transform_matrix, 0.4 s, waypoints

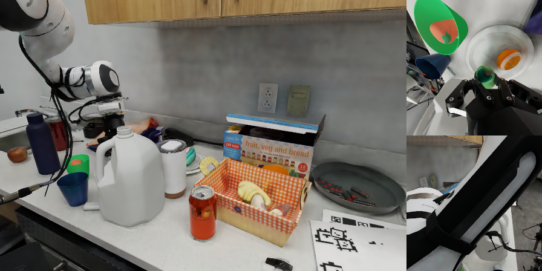R 480 377 54, -14 -39 -91, 92 28 -26, 49. Camera 178 -348 448, 64 67 -38, 72 -70 -1
matrix: -0.361 0.923 -0.135 0.480 0.874 0.285 -0.394 0.377 -0.325 -0.261 -0.909 0.054; gripper: 0.049

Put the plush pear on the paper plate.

matrix: -0.346 0.924 -0.163 0.479 0.887 0.265 -0.378 0.384 -0.306 -0.275 -0.911 0.051; gripper: 0.010
